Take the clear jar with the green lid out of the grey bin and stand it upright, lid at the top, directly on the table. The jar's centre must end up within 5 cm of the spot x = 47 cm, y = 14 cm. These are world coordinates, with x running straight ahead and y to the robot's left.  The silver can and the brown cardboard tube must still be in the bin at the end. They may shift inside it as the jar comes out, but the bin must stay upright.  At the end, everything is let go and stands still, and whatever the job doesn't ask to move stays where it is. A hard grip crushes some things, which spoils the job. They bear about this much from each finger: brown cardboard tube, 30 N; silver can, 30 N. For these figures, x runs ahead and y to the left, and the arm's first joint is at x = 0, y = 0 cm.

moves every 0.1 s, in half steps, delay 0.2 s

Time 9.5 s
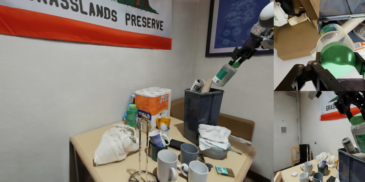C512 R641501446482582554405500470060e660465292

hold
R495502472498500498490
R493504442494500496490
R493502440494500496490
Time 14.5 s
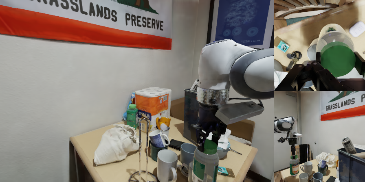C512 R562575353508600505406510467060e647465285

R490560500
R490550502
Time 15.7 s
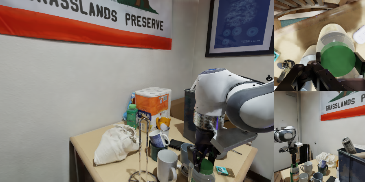C512 R561594353508600504406509467060e640466293

R494514502
R494510502
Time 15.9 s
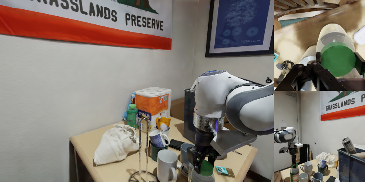C512 R561595353508600504406509467060e640466294

R494508502
R494508502
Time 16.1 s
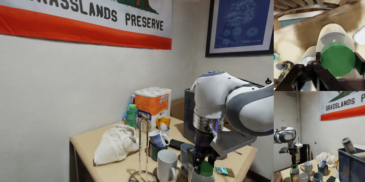C512 R561595353508600504406509467060e640466294

R496508502
R498506500
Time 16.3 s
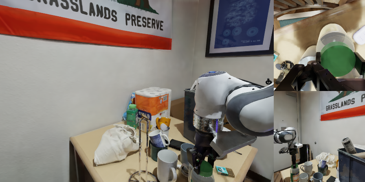C512 R561595353507600505406508467060e640466294

R500506500
R502506498
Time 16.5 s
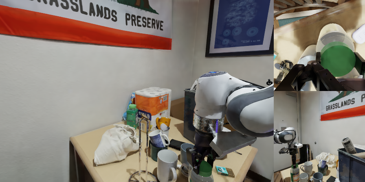C512 R560596353506600505406508467060e640466294

R502506498
R502506498
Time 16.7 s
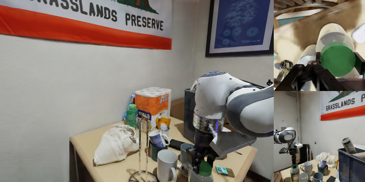C512 R560596353506600505406508467060e640466294

R502506498
R502506498
R502506498
R502506498
R502504498500500500529
R502502498500500500529
R502502498500500500529
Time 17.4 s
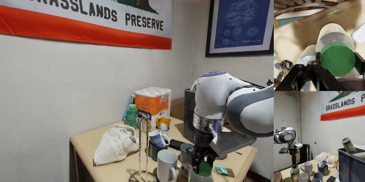C512 R560596353506600505406508467060e640466294

R502500500500500500521
R500470500500500500512
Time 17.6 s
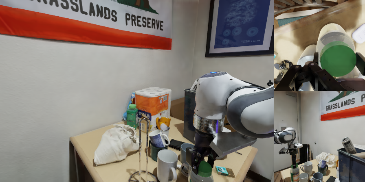C512 R561596353506600505406507467076e640466294

R498442498
R500402494
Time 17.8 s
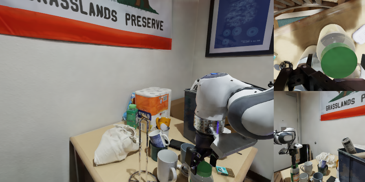C512 R561597353506600505406507467088e640466294

R504368486
R511352474
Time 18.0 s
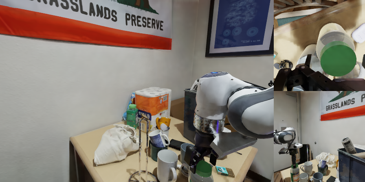C512 R560594354506600506406507468088e641466292

R515348464
R517388466496496498500
